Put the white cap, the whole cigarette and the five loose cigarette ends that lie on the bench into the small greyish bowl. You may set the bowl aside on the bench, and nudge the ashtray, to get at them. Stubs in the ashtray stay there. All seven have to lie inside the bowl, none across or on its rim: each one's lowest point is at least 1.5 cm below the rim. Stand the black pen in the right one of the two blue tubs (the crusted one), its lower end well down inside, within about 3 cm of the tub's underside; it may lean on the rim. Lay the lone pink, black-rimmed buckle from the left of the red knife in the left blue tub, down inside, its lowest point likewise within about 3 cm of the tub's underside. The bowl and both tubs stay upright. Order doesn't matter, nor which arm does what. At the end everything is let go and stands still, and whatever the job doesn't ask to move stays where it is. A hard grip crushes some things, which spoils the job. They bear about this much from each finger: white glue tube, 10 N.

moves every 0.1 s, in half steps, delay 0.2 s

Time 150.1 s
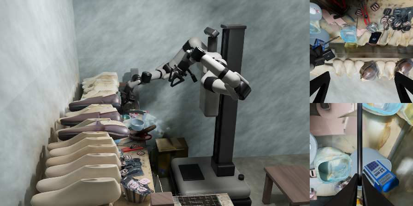C520 R449669694463593498414465463006e525625764 L523616642443582498507503400089e611615608

R506508503
R506508503
R504508504
R504504502
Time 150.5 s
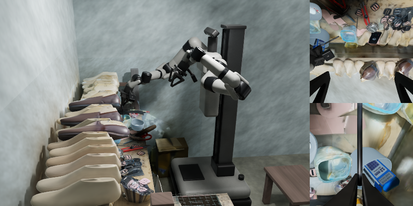C520 R449669695463593498414465462006e525625764 L523616642443582498507503400089e611615608

hold
hold
hold
hold
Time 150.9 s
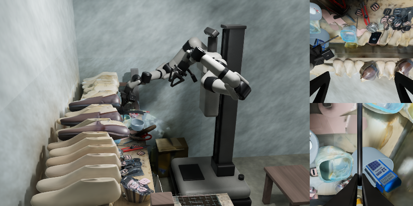C520 R449670695464593499414466462006e525625764 L523616642443582498507503400089e611615608

R501500512506500503495
R499500524511500505495
R497498524511500505495
R493488523507500507495e494470513
R495488526506500505495e494466517
R493488529506500505495
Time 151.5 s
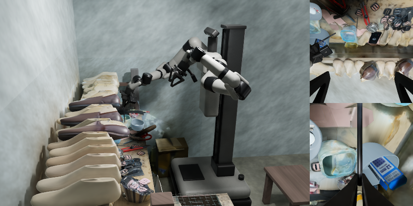C520 R450672700463593505414468460006e525623766 L523616642443582498507503400089e611615608

R491486529505500507495
R495490524505500507495
R496492514
R496492516e499476512
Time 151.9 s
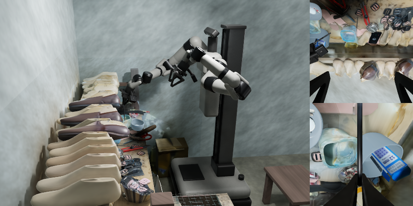C520 R449671706462592510414469459006e525619770 L523616642443582498507503400089e611615608

R494490519502498504495e498472516
R491488527503498506495
R493488525503498506495
R497492524504498504495
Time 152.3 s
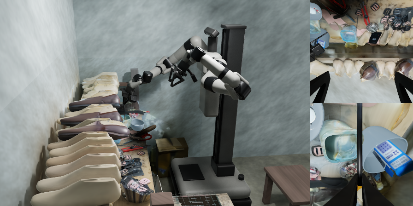C520 R449672710461591512415469458006e525616772 L523616642443582498507503400089e611615608

R497492526504498504495
R495492526504498504495
R497494512e499480508
R497494512502498504495e499478508
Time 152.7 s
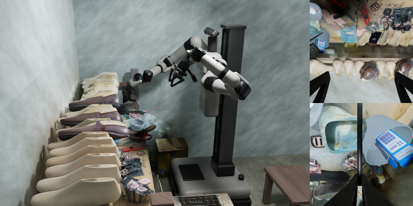C520 R449671717459590515415469457006e526614777 L523616642443582498507503400089e611615608

R494490519504498504495
R491490529504500504495
R495496530504500504495
R498496522504498504495
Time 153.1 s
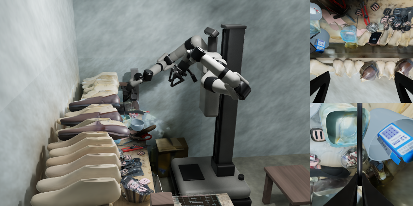C520 R449670720458589517416469456006e526611778 L523616642443582498507503400089e611615608

R498494522504496504495
R493492523504496504495
R494492513
R495500509
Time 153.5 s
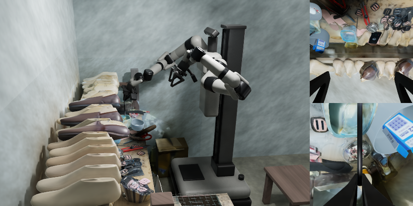C520 R448671727458588520416470455006e528609782 L523616642443582498507503400089e611615608

R495506509502498504495
R496510518
R498516522502498504495
R497516524
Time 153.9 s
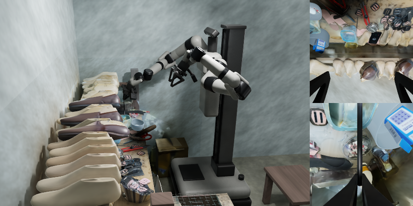C520 R447671731456587522416469454006e529609784 L523616642443582498507503400089e611615608

R497518524502498502495
R497508512
R496512498
R497520490
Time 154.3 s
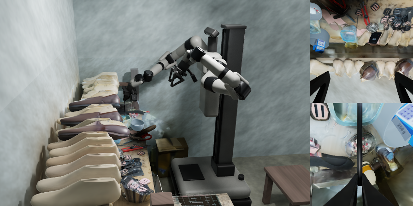C520 R447674736456587523417469454006e530609786 L523616642443582498507503400089e611615608

R499530488
R498528480
R496524481
R496524485
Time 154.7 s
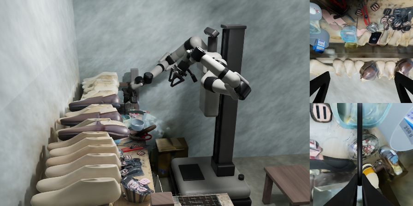C520 R448678737456587524416470454006e530611785 L523616642443582498507503400089e611615608

R498526486
R500526486
R498520486
R495516487
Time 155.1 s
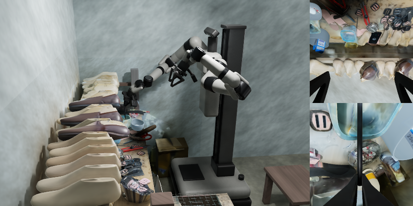C520 R448685734456587523416470454006e530615783 L523616642443582498507503400089e611615608

R495510489
R497506492
R495502493500498504515
R495500493500500504515
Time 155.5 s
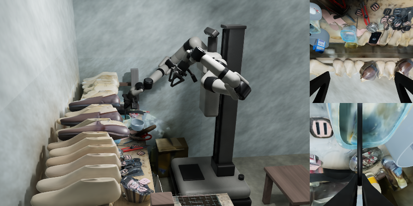C520 R448688733456587523416470454006e530617782 L523616642443582498507503400089e611615608

R495498493500500504512
R497498494
R497498494
R497498494
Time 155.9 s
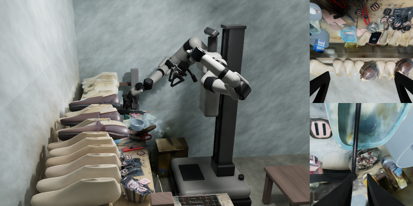C520 R448688733456587523416470454019e530618781 L523616642443582498507503400089e611615608

R496498496
R505480494
R511464495
R518444500
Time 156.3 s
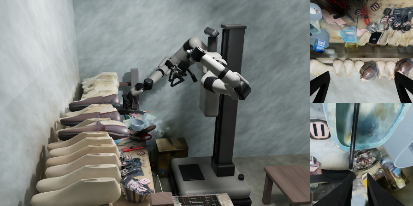C520 R448688733455586523417469454019e530617781 L523616642443582498507503400089e611615608

R520434520
R532424536
R544418539
R544410541
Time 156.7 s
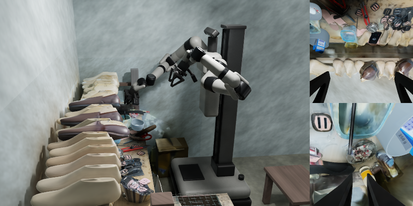C520 R451678733453585522418467453019e531611786 L523616642443582498507503400089e611615608

R539406543
R527446529
R511482513
R506504505
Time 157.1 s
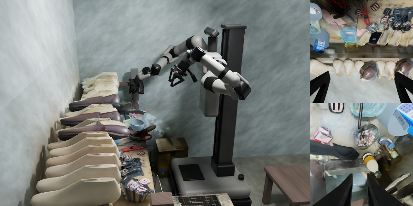C520 R459662739453586522418467453019e536600795 L523616642443582498507503400089e611615608

R506504501
R506504501
R504502500
hold
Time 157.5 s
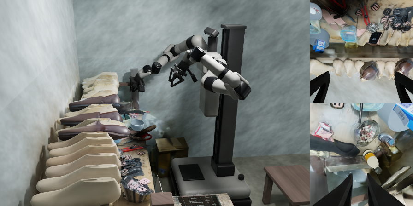C520 R460659741453585523418467453019e537598796 L523616642443582498507503400089e611615608

hold
L498500498e500500500
L495498491502496500500e498502500
L488494479506492503500e498504500
L481492468510488503500e498506500
L477486457514484504500e496508498
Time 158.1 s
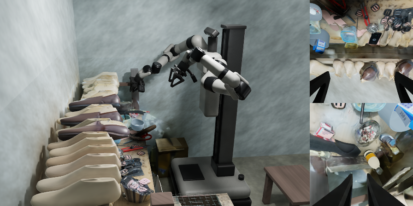C520 R460659741454586523418468453019e537598796 L523617641443582498508503400089e611615608

L474486449516482504500e492510497
L471486438517480506500e492512497
L468488430519478506500e490512499
L466492426524476505500e488514497
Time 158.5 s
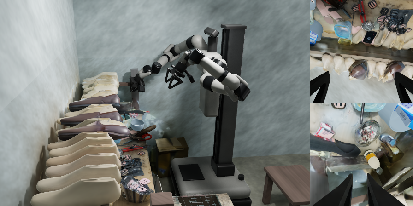C520 R460660741454586523418468453019e537598796 L518616632442582499519512403089e610617608

L465498420526474505500e484516498
L463504415528472505500e482518498
L463512413528472503500e480520498
L463520415528472501500e476518497
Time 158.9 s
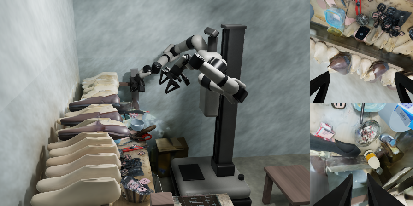C520 R460660741454586523418468453019e537598796 L512616618441581501533525409089e607619607

L463532417530472499500e474520499
L462544423530474499500e470522501
L461556433530476497500e466522502
L458564445531478493500e462518502
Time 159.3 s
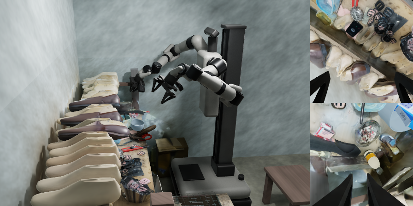C520 R460660741454586523418468453019e537598796 L504624599442581507552543426089e602623607

L455574457529480491500e458516501
L453580473527482489500e455516505
L453586489526486487500e453514507
L453590505524488485500e451510507
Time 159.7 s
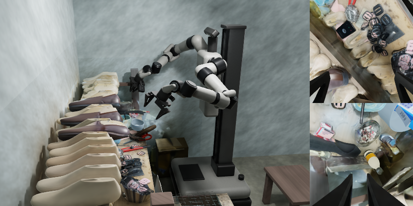C520 R460660741454586523418468453019e537598796 L496641589448584515566551445089e594627607

L452592519522492482500e449508508
L454592533518496482500e445504510
L457588545512498481500e446502512
L460582554508502479500e446498514
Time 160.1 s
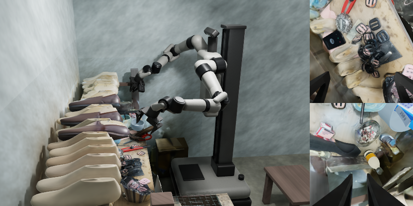C520 R460660741454586523418468453019e537598796 L487663591459588526577548458089e584629609

L465578560506506479500e444494516
L471570561504506480500e446490516
L477562560500508482500e450488517
L484558557496510481500e452486517
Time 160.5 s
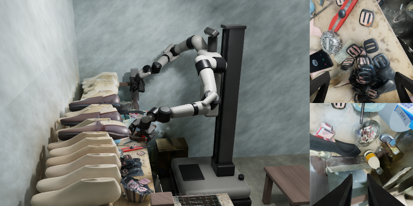C520 R460660741454586523418468453019e537598796 L482683603477592531583536458089e573629611

L488552553492510481500e454484517
L493544547490512483500e458484517
L496536540489512487500e462484518
L496532532489510489500e466482516
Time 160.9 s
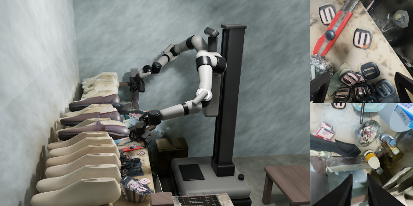C520 R460660741454586523418468453019e537598796 L481697614494596529584520450089e564626615

L499526524487510489500e468484517
L500520518489510491500e472484515
L499514512491508493500e477486511
L499510508491506495500e483488510
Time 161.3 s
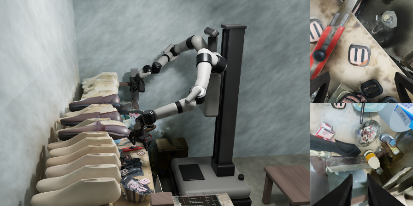C520 R460660741454586523418468453019e537598796 L482703620505598521581508442089e558624617

L499506506492504497500e489492507
L498502504e491496505
Le496498504
hold
